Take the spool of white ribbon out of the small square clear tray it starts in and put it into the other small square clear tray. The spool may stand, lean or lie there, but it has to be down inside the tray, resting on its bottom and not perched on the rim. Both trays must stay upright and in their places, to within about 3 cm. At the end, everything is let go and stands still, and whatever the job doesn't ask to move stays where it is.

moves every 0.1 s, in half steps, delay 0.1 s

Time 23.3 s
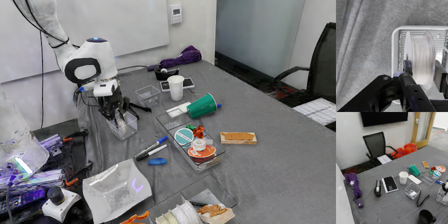C534 R438638430500600501574500568027e385479395

R502506500
R502506500
R502506500
R502506500
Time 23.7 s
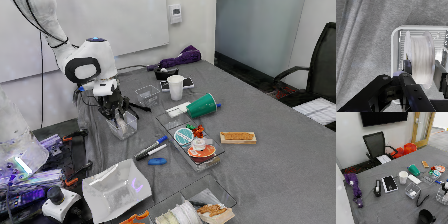C534 R438638430500600500574500568027e385479395

R502506500
R502506500
R502506500
R502506500
R502506500500498500514
R502504500500498500513
R502504500500498500513
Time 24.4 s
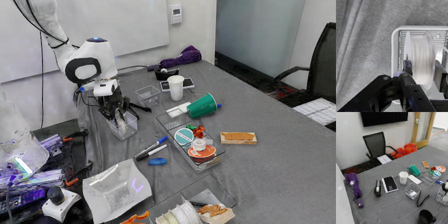C534 R438638430500600500574500568030e385479395

R502502500500498500507
R500474498
R500446498
R499400498
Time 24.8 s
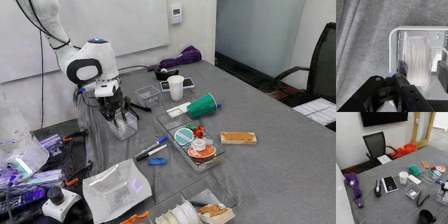C534 R439639430500600500573500568040e385479395

R493358494
R489374493
R484406492
R476446490
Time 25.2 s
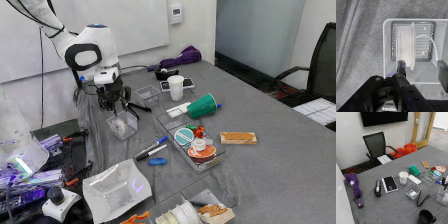C534 R442626431501600500574499568040e375476389

R472476489
R477488492
R490490500
R497492503
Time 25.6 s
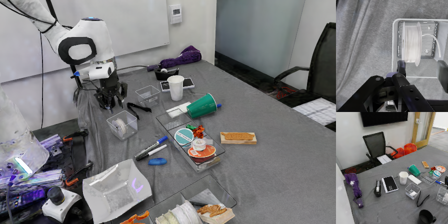C534 R438622429500600499573500569040e368475385

R503494505
R503496505
hold
hold
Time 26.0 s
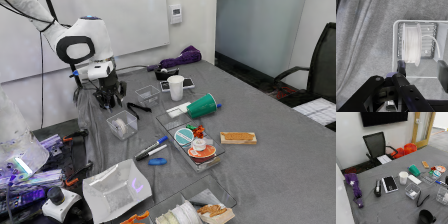C534 R438621430500600500573500568040e367475384

hold
hold
hold
hold
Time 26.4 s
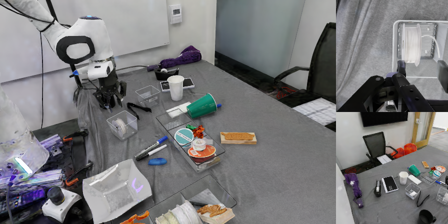C534 R438621430500600500573500568040e367475384

hold
hold
hold
hold
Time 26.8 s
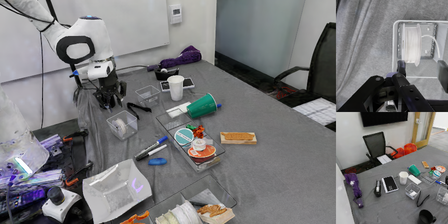C534 R438621430500600500573500568040e367475384

hold
hold
hold
hold
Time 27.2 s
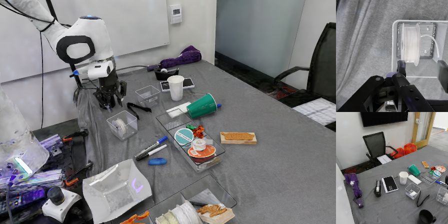C534 R438620430500600501573499568040e367475384

done
